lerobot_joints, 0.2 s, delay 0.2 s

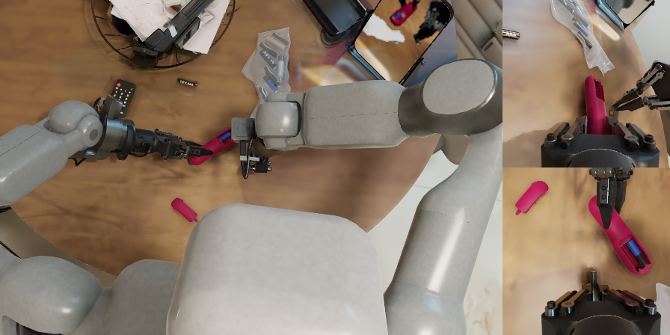R joints 34 75 -106 98 72 -34 -13, 365 20 11, -3 17 -98, 99 15 0, 10. L joints 26 -29 44 -86 -81 27 35, 376 121 28, 12 -84 -53, -44 -52 73, 30. Camera 24 -21 1345, 24 3 -97, 12 -99 0
{"right_j1.pos": 34.2, "right_j2.pos": 74.8, "right_j3.pos": -105.8, "right_j4.pos": 98.5, "right_j5.pos": 71.9, "right_j6.pos": -34.3, "right_j7.pos": -13.3, "right_grip.pos": 11, "left_j1.pos": 25.8, "left_j2.pos": -29.5, "left_j3.pos": 44.1, "left_j4.pos": -85.6, "left_j5.pos": -81.4, "left_j6.pos": 27.1, "left_j7.pos": 35.1, "left_grip.pos": 33}

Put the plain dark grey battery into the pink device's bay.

{"right_j1.pos": 36.6, "right_j2.pos": 75.1, "right_j3.pos": -105.9, "right_j4.pos": 98.1, "right_j5.pos": 70.4, "right_j6.pos": -33.0, "right_j7.pos": -17.4, "right_grip.pos": 2, "left_j1.pos": 25.8, "left_j2.pos": -29.5, "left_j3.pos": 44.1, "left_j4.pos": -85.6, "left_j5.pos": -81.4, "left_j6.pos": 27.1, "left_j7.pos": 35.1, "left_grip.pos": 0}
